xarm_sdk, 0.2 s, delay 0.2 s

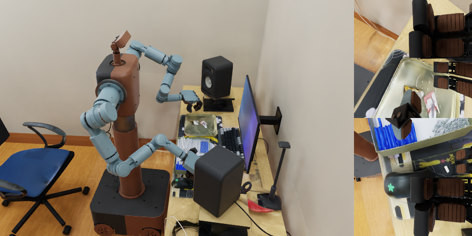R 451 -305 52, -43 24 -87, -68 54 49, 101, tips -76 -57 119, -104 -170 115, -81 -184 110, -14 -82 62, 5 -92 53. L 415 269 89, -18 7 -98, 61 79 -6, 39, tips -73 77 106, -76 126 112, -53 136 111, -12 82 60, 8 92 54. Camera 495 -1561 1272, -9 82 -56, 99 10 0
right.set_servo_cartesian([451.5, -305.0, 52.0, 150.7, -4.2, -126.2])
right.set_gripper_position(592)
right.move_thumb(-76.1, -56.6, 118.8)
right.move_index(-104.4, -170.5, 114.5)
right.move_middle(-80.9, -184.2, 110.3)
right.move_ring(-14.1, -81.7, 62.0)
right.move_little(5.4, -92.0, 53.0)
left.set_servo_cartesian([415.5, 268.6, 88.6, -176.8, -10.4, 141.4])
left.set_gripper_position(226)
left.move_thumb(-72.9, 76.7, 105.6)
left.move_index(-76.5, 125.6, 112.2)
left.move_middle(-53.2, 136.1, 110.9)
left.move_ring(-12.1, 82.1, 60.3)
left.move_little(8.2, 92.3, 54.3)

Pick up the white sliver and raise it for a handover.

right.set_servo_cartesian([451.5, -304.0, 48.8, 150.7, -4.2, -128.2])
right.set_gripper_position(593)
right.move_thumb(-75.9, -56.5, 118.8)
right.move_index(-104.2, -170.2, 114.7)
right.move_middle(-80.7, -183.9, 110.4)
right.move_ring(-14.1, -81.6, 61.7)
right.move_little(5.4, -91.9, 52.7)
left.set_servo_cartesian([413.0, 268.3, 85.5, -176.4, -10.6, 141.3])
left.set_gripper_position(244)
left.move_thumb(-72.8, 77.1, 105.3)
left.move_index(-76.4, 125.4, 112.2)
left.move_middle(-53.1, 135.9, 110.8)
left.move_ring(-12.1, 82.1, 60.4)
left.move_little(8.2, 92.1, 53.8)
